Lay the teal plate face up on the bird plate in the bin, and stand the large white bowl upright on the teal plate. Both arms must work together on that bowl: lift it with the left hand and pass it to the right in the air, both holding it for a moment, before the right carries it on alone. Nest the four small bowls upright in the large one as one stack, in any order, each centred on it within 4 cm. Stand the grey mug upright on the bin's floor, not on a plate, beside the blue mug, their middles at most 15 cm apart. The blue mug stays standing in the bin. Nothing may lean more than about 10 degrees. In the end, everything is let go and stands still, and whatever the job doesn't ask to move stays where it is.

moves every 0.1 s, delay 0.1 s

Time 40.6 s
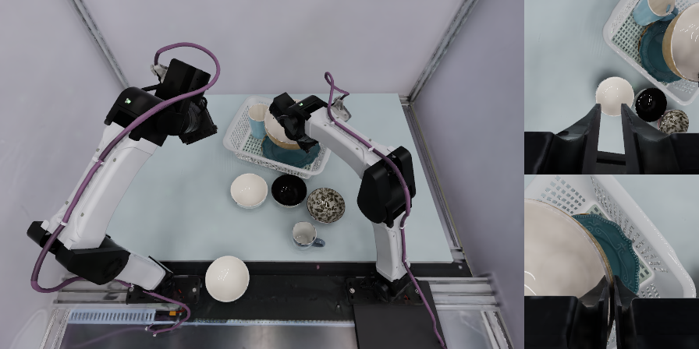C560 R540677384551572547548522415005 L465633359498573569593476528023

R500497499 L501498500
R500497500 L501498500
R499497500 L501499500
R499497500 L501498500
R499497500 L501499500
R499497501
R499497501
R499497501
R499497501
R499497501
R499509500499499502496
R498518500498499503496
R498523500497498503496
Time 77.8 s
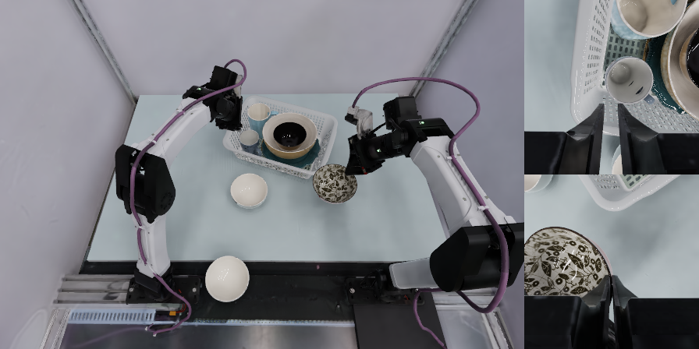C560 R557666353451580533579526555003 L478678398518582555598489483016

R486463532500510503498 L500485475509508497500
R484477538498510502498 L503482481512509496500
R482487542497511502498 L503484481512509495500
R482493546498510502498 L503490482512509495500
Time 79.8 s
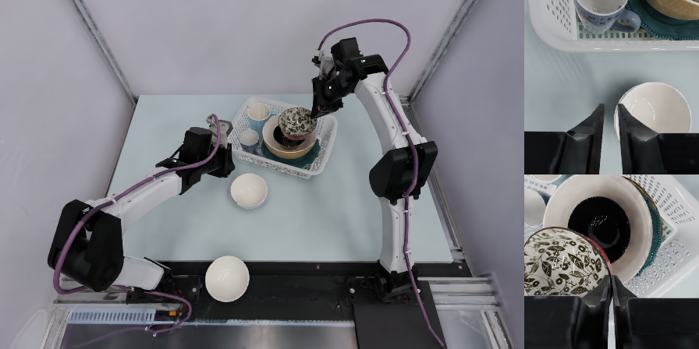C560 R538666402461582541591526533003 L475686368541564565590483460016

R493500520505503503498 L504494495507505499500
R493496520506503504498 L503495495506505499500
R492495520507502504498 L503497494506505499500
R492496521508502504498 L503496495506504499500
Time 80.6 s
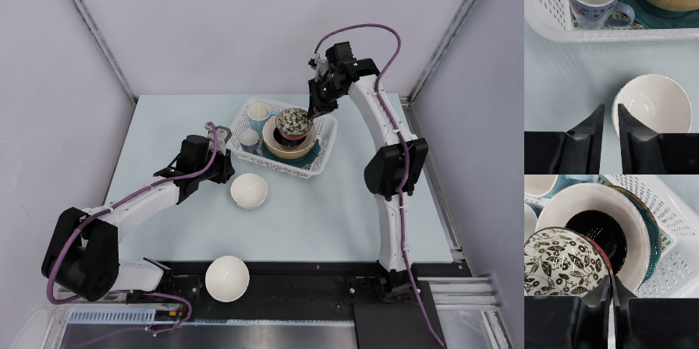C560 R537671406462582542591526532003 L475687366545560566588483456016

R494502514504501503498 L503495498505504500500
R495501513504501503498 L503495499504504500500
R495500512503501503498 L503495499504503500500
R495499512504501503498 L502496498504503500500
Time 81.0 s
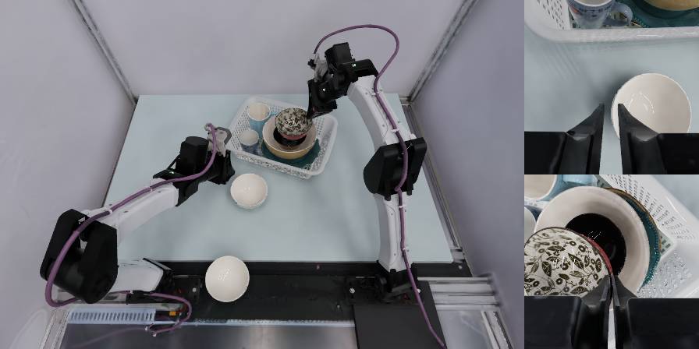C560 R537671407462582543591526532003 L475687365545559567588483455016

R495498511504501503498 L502496498504503500500
R496496510504501503498 L502496499503503500500
R497495508503501502498 L502496500502502500500
R498497504 L502497501
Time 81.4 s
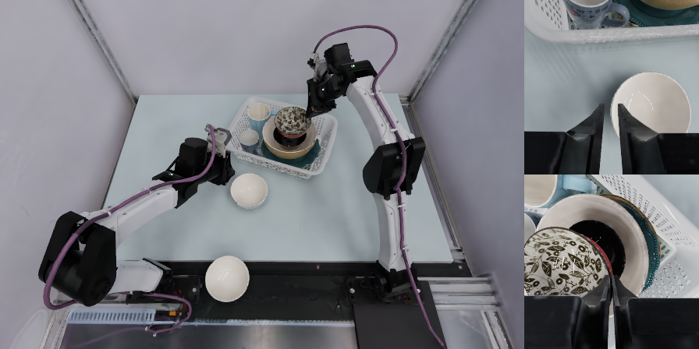C560 R536672409461581545591526532003 L475686365547558567587484453016

R498498501 L501499500
R499496501
R499494501
R499494501
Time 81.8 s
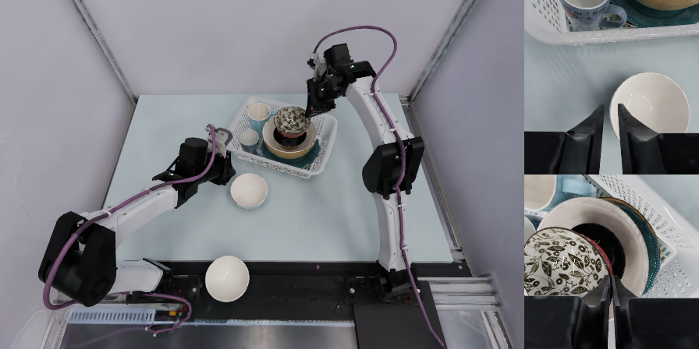C560 R536673410461581545591527531003 L476686365547557567586484452016

R499496500
R500499498
R500501497
R500501497
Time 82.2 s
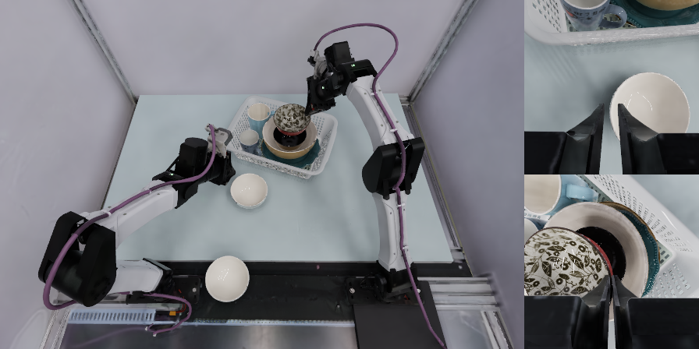C560 R536671411461580546591527531003 L476686365547557567586484452016

R500501497
R500501497
R501510496498504500498 L500499501500500500516
R501518496498508500498 L500499501500500500516
R502527495497512500498 L502509499500500500512
R503520497500514499498 L503518498
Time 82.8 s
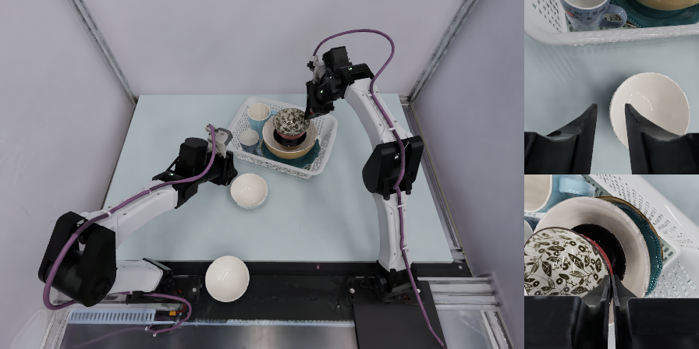C560 R535678409462582542592528527003 L476686365547557567586484452031

R503500504506512500498 L504520498
R504488508509510500498 L502527497
R504486508509507500498 L501527498
R504491504507506499498 L500527499
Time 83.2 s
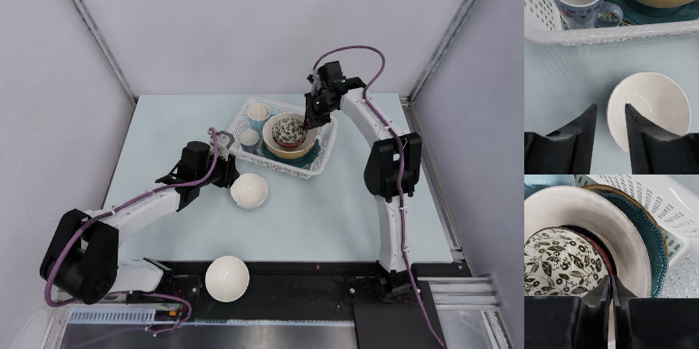C560 R535686408466584543594529518003 L477689364549556567586485451031

R504494502505504499498 L500522499
R504494502505504499498 L500519500
R504491502506503499498 L499518500
R504493501505502499498 L498520499498497501500
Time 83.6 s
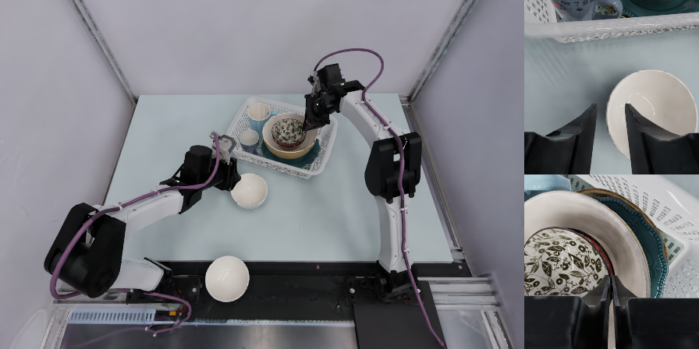C560 R535688408467583544594529516003 L478692364549555567585485450031

R505496501505502498498 L497523498497497501500
R505499500504502498498 L497523497497497501500
R505499500504502498498 L497520498498497501500
R505499499503502498498 L497516498498497501500
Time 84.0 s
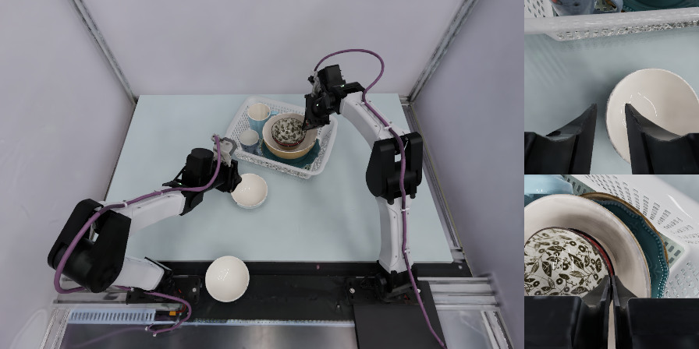C560 R535688409466582546594530516003 L478695364550555567585485450031

R505498499502502497498 L497513499498497501500
R506498498502502497498 L496512499497497501500
R506498497502502497498 L496513498497497501500
R506498497502502497498 L495513498497497502500
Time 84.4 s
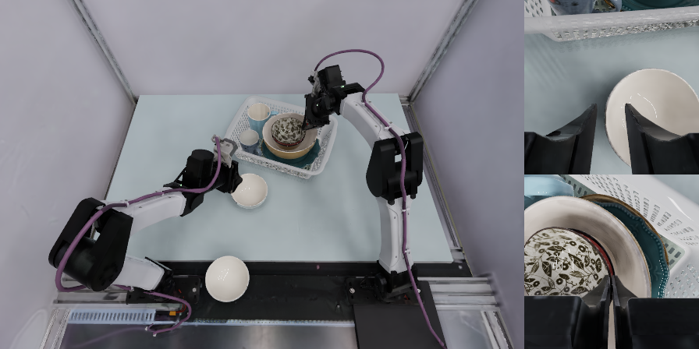C560 R535688409466581547594530516003 L479696364550554567585484449031

R506498498501502497498 L495513498497497502500
R505499498 L496508498498498501500
R505499498 L498503500
R505499498
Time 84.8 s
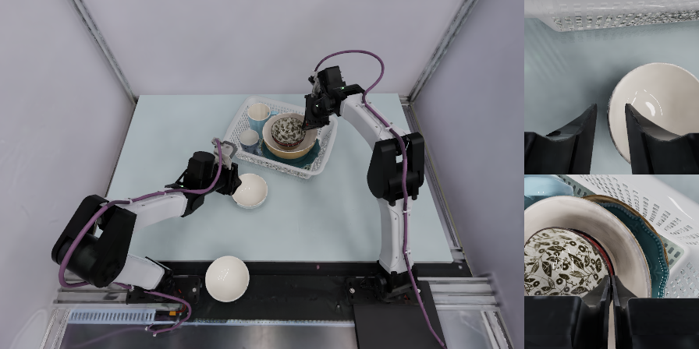C560 R535688409467581549594529516003 L478699363548557567586484452031

R505499498
R504499498
R503500498
R502500499
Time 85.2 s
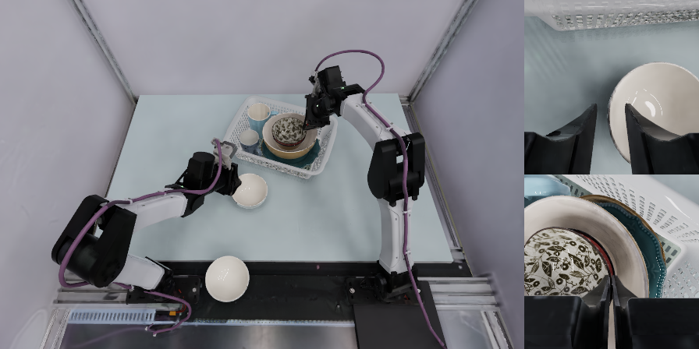C560 R536687409469581549595528515003 L478699363548557567586484452031

hold
hold
hold
R500500499500499500518 L501500500500500500468
R499500499500499500518 L501500500500500500468
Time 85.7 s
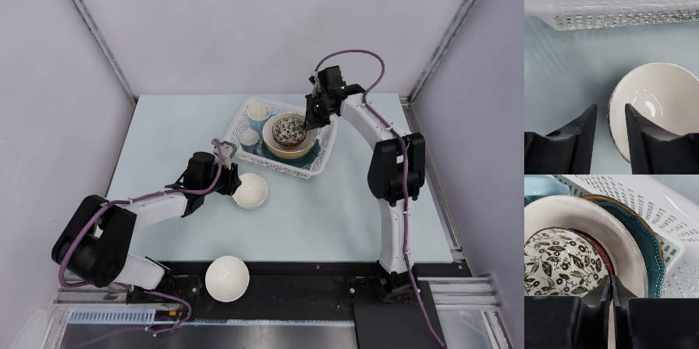C560 R536687409469581549595527515003 L478699363548557567586484452026

R499500499500499500516 L500500500500500500479
hold
R499501502
R499501502
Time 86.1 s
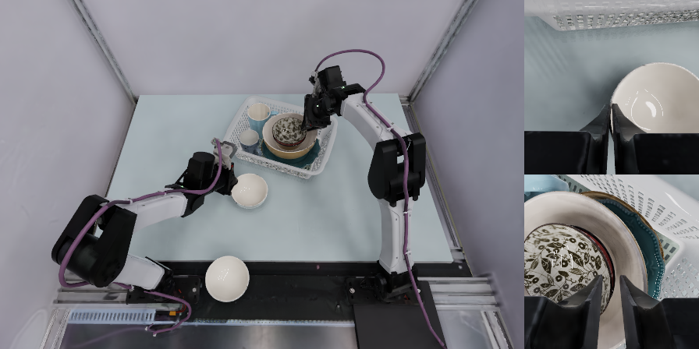C560 R536687408469582548595527515019 L478699363548557567586484452004

hold
R501489500 L500495500
R503478498 L500490500
R504462492 L500479500
R503445488 L500469500
R499445477504499501500 L500459502
R496455466505498501500 L501450505
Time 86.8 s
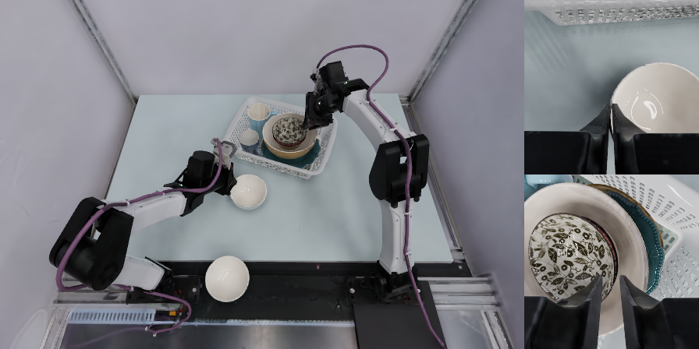C560 R537680405469583547595527515019 L477698362546560565587484453004

R494473457504497500500 L502448506504501498496
R489492454502497500500 L499449506503501498496
R483502459503497500500 L496450506
R482506463504497500500 L494450507
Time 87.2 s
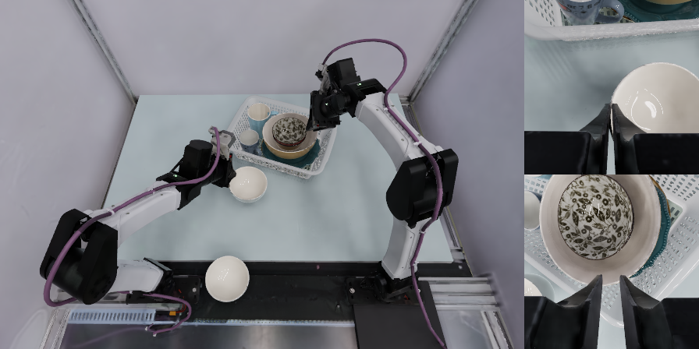C560 R537669391467581549594527519019 L477687364546559566587484453004

R486503476505499500500 L494457506503501498496
R484500479506500501500 L496456507503502498496
R482500479507500501500 L499456507503503498496
R479505470506500501500 L500451511503504498496
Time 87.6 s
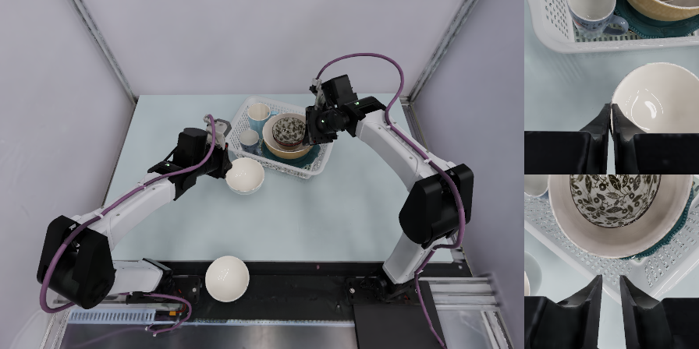C560 R533670379466580550594525524019 L475679366544560567588485455004

R481504476505500501500 L501456511504504497496
R480503478505501502500 L505462513502504498496
R480504480506501502500 L508470514500504498496
R477509472505501501500 L511470518500504499496
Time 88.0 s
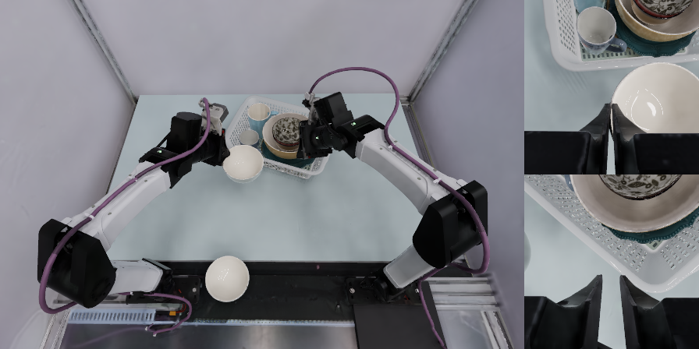C560 R528671368464578552593524529019 L475668370545558568588485455004

R480507477504501501500 L510472515501503498496
R479504479505502501500 L514472517502503498496
R480505480505503501500 L518474520502503498496
R477510472505502501500 L523475525502503498496
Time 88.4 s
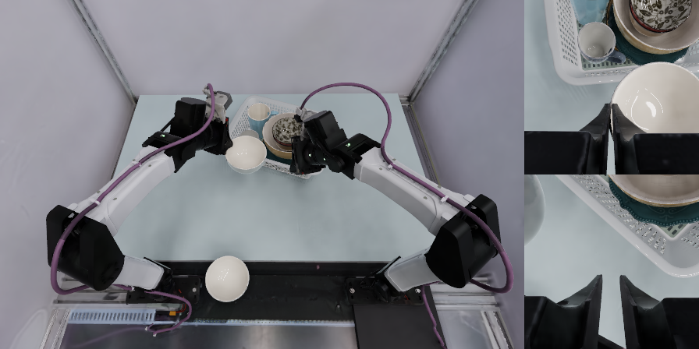C560 R522673358462576553592523533019 L477664376544560567588485455004

R480508477504502501500 L520477521503503498496
R480507479504502501500 L523479519503503498496
R480506480505503501500 L524480519503502498496
R477510472505502501500 L528479525503501497496
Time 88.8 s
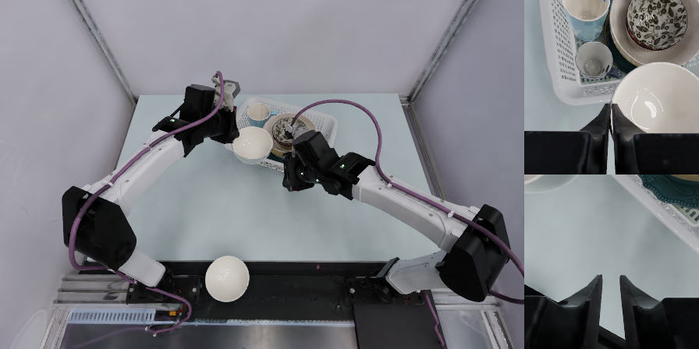C560 R516674347461575554591521537019 L482662383545560566587485453004

R481509477504503501500 L523481521503500497496
R481507478504504502500 L523481520503500497496
R481506479505505502500 L523480521503500497496
R477509472505503501500 L528478526503500497496
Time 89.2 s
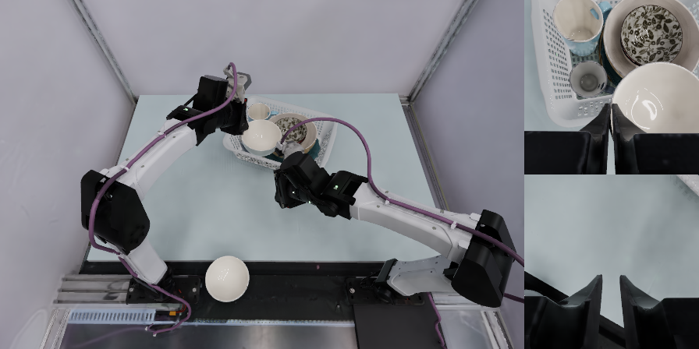C560 R511676337459573555589520540019 L489662390546561565587486452004

R481509477504503501500 L524479521503500497496
R482508479504504501500 L523481520503500497496
R482508478505505501500 L523482519502499497496
R478510471505504501500 L527479524502499497496
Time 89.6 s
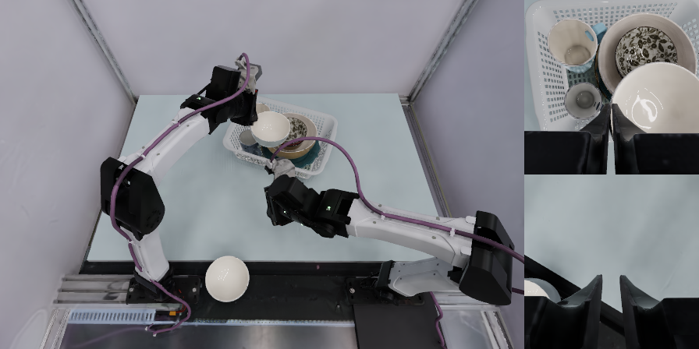C560 R505678327458571556588518544019 L495661397546560565587486452004

R481509476504503501500 L524480520503499497496
R482512479504505500500 L522485517502500497496
R482514479505505499500 L520489515
R478518471505504498500 L523488520502500497496
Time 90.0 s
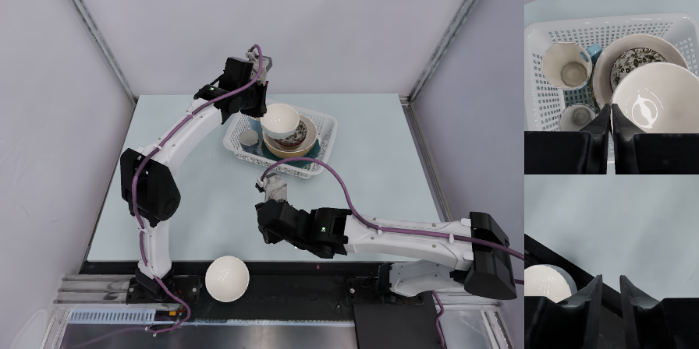C560 R499678316455568557586518547019 L502660404546560566587486452004

R481516475504503499500 L520487517502500497496
R482513480504505500500 L519492513502500497496
R482509485505506501500 L516494509
R481509484505505501500 L515493509502500497496
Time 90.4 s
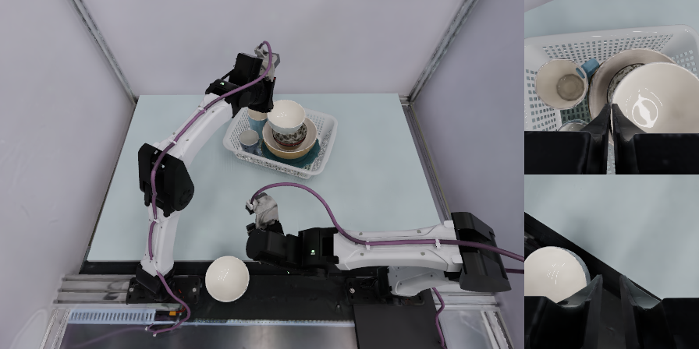C560 R495682306454568557585515550019 L507663410546560565587486452004

R479507483504504501500 L514492509503500497496
R481502490504505502500 L512489507503500497496
R482498495504505503500 L509489504503500497496
R485498497504505502500 L507488503504500496496
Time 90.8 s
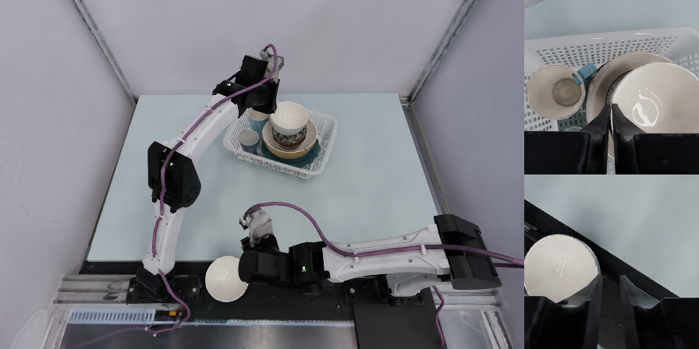C560 R492685300455567558585513551019 L510667412545561565587486452004

R487500498503505501500 L506488501504500496496
R487500499503504501500 L506490501504500496496
R489501498503504500500 L506491501504500496496
R490502498503503500500 L506488502505500495496
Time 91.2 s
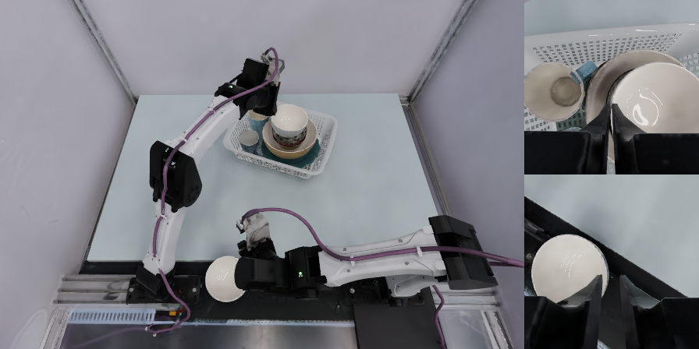C560 R490684298454566559585514551019 L510670412545563564587486453004

R490502498503503500500 L507485502506500495496
R491502500503504500500 L507481502506500495496
R492501502503504500500 L507475502507500495496
R492501502503504500500 L507471503507500494496
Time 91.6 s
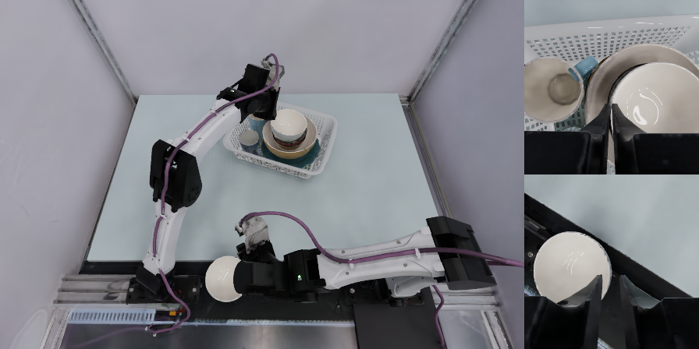C560 R489685297454566559585514551019 L510675412544564563587486453004

R492501502503504500500 L507471502507500494496
R492501502503503500500 L506472501506500495496
R494501502502503499500 L506473501506500495496
R498501502 L505473500505500495496
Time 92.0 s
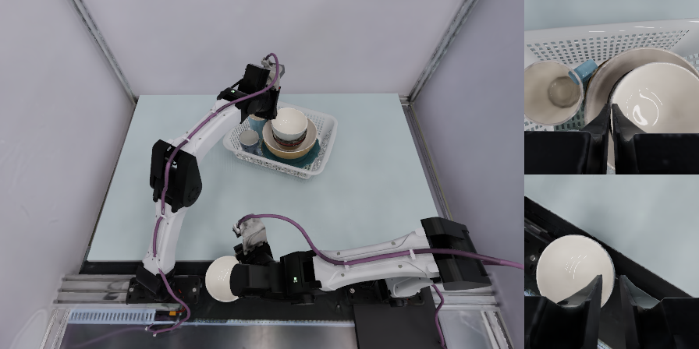C560 R488685297455565561586513550019 L510674413545563564587486453004

R499499502 L504474500505500496496
L501477500504500497496
L500482500503500498496
R501502500 L500489501
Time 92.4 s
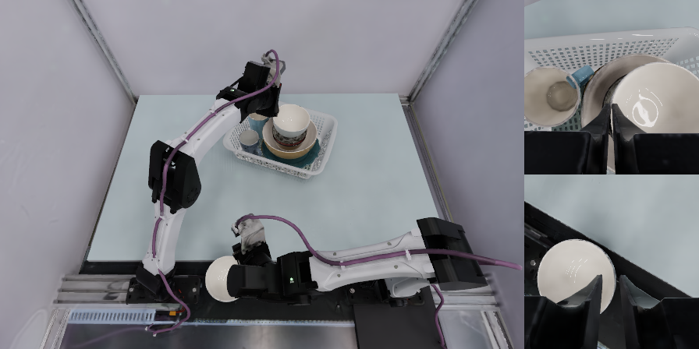C560 R487684297456564563587513548019 L512669413546559566587485453004

L500497501
hold
L500502501
L500502501
L500502501
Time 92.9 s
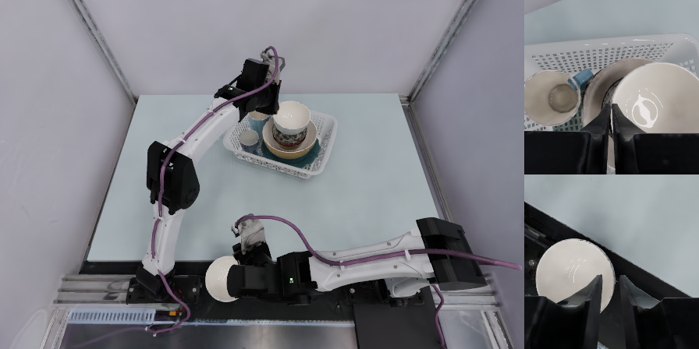C560 R487685297456564563587512548019 L512667413547558567587485452004

L500504500
L500506500
L499508499
L499508499
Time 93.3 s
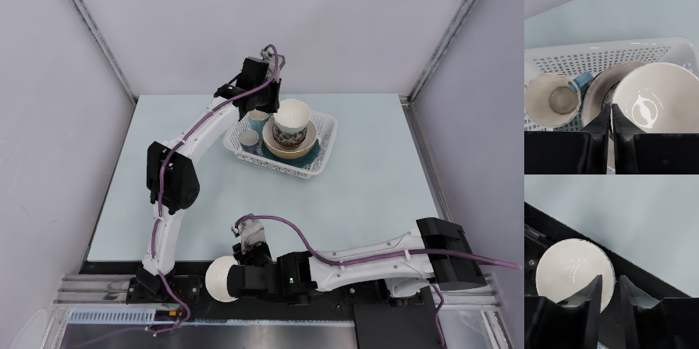C560 R487685297456564563587512548019 L512665413547557568587485452004

L499508499
R499510499500499500513 L499519500
R498518499500499501513 L499528501
R497522499500500501509 L499533501
R499527499 L499532501
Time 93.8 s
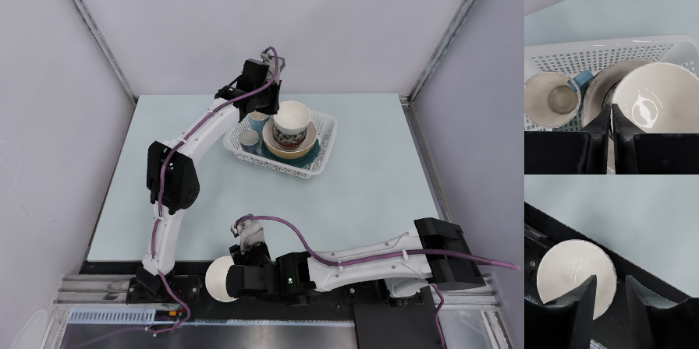C560 R486686297456564563587513548032 L512669413547558567587485452004

R501527499 L500523503
R501524499 L501516505
R502518499 L501511505
R501516499 L501510504
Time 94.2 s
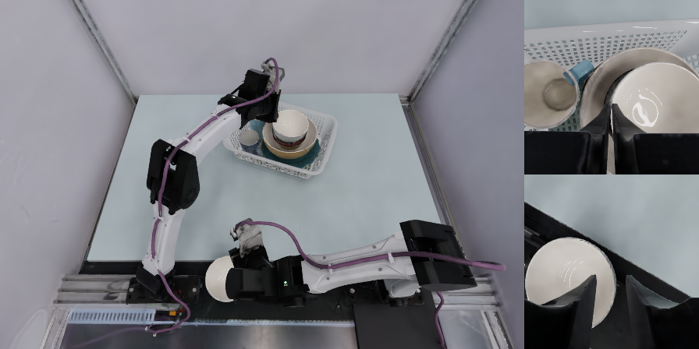C560 R486692297456564563587512548032 L511676412546560566587485453004

R502515499 L501511503
R503517499 L501513502
R504519499 L500515502
R504518499 L499514502
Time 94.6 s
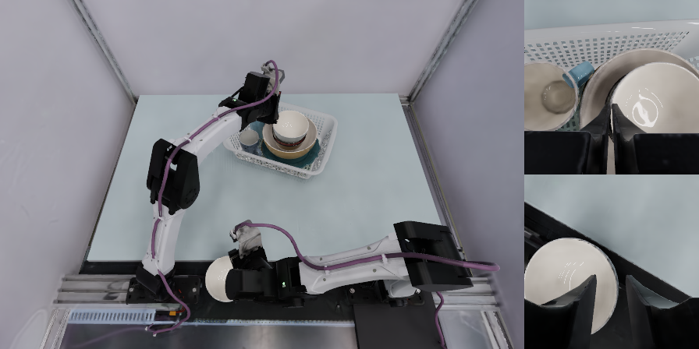C560 R485694297456564563587513548032 L512678413546559566587485453004

R504515499 L499513502
R505512499 L499511501
R505509499 L499510500
R506509499 L499509500
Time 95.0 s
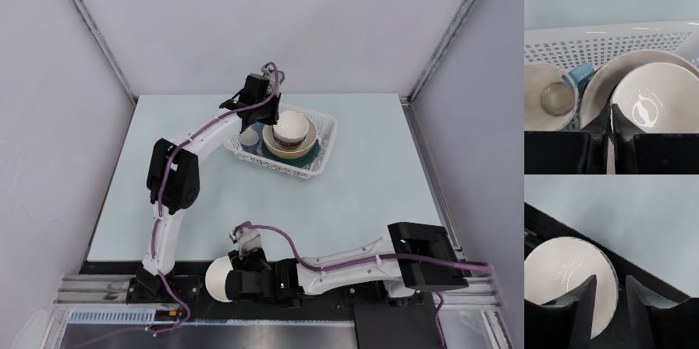C560 R485696297455564563587513548032 L512679413547558567587485452004

R506509499 L499510499
R506509499 L499510499
R506508499 L499509499
R502504499 L499506499
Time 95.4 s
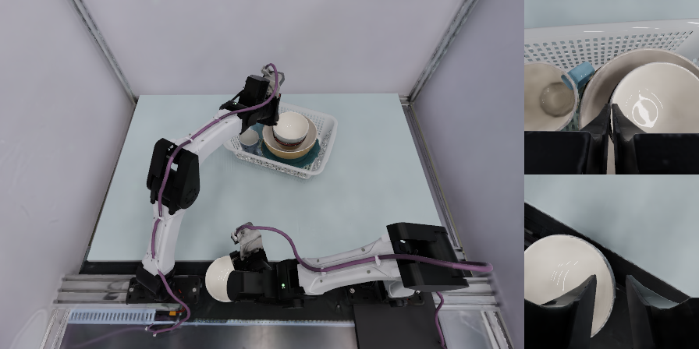C560 R486698297456564563587513548032 L512680413547557567587485452004

L499505499
L499505498
L499504497
L499504497
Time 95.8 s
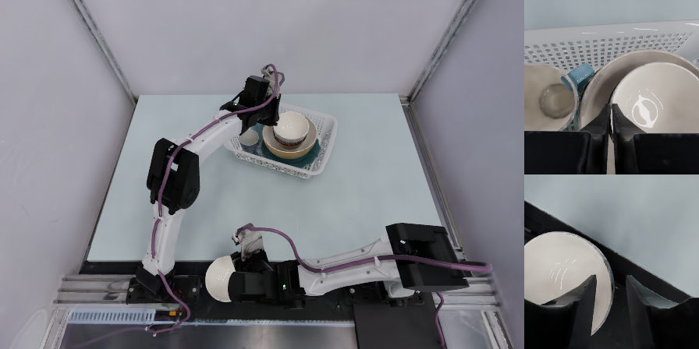C560 R486698297455564563587513548032 L512680414547557568587485452004

L499504497
L499504498
L499504498
L499504498
L499504498
L499504498
R501500500500500500468 L499504497498501501516
R501500500500500500468 L499504497498501501516
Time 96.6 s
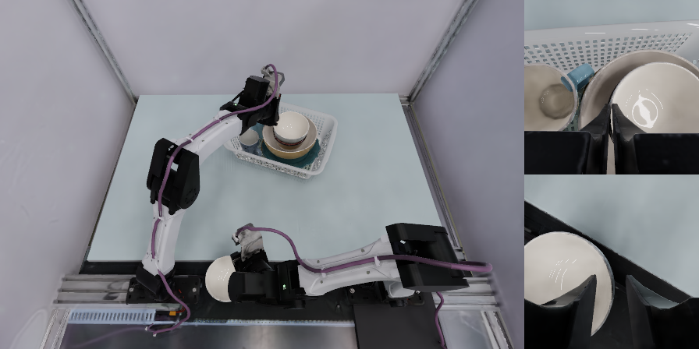C560 R486698297455564563587513548026 L512680414547557568587485452004

R501500500500500500480 L499504498499501501515
hold
hold
L500498502
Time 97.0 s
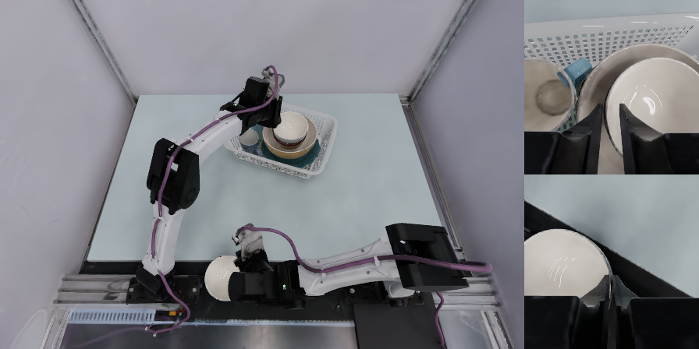C560 R486698297456564563587513548004 L512682412548558566586484452019

L500498502
R500487500 L500498502
R500476500 L500498502
R502461503 L500497502
R503447505 L500497503
R499442506 L500497503
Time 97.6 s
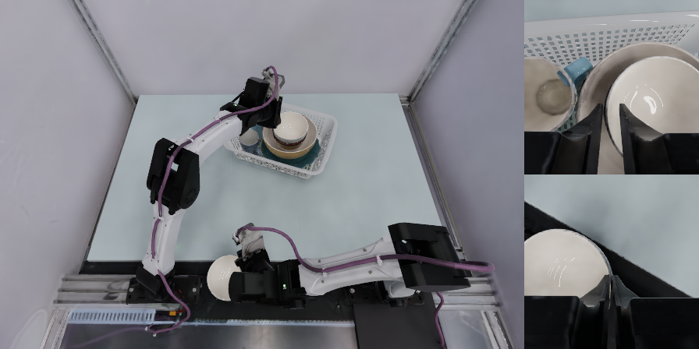C560 R488697297458566563587509548004 L512682412547559566586485451019

R500441516499500506497 L500497502
R505447526499499506497 L501497502
R513453535499500505497 L500498501
R508460527499498505497
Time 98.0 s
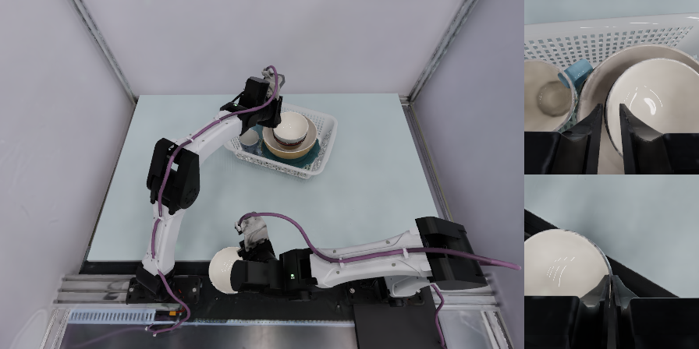C560 R491687302459566564588509547004 L512682413548558566586485451019

R508463524499497505497
R509467525499496504497
R513467530499496504497
R510468527499496505497
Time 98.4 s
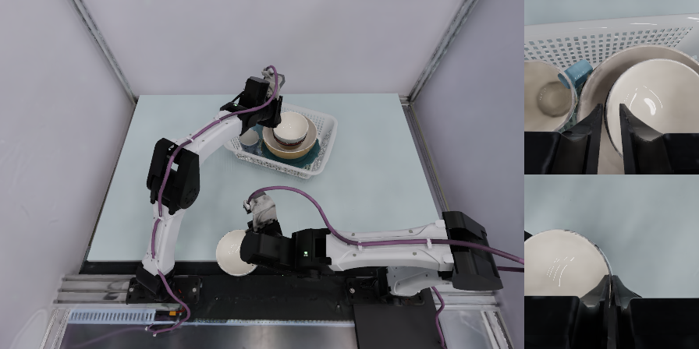C560 R496680311461566564588508546004 L512682413548558566586485451019

R510468527499496506497 L498492499
R510470526499494505497 L497485497
R512470531499494505497 L496479496
R508471526500495506497 L496478496
